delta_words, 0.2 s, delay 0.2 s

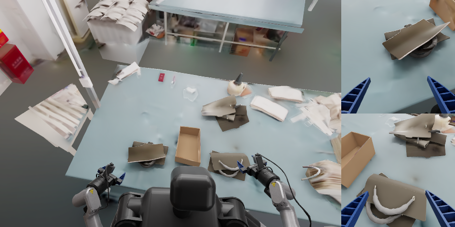R 491 1143 413, -25 58 78, 95 -3 33, 102. L -333 1200 362, 33 64 70, 89 4 -46, 102. Camera 1387, 1 83 56, 100 -1 0

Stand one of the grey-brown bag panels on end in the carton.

L right 61 down 56 away 45 cw 9 tipleft 11
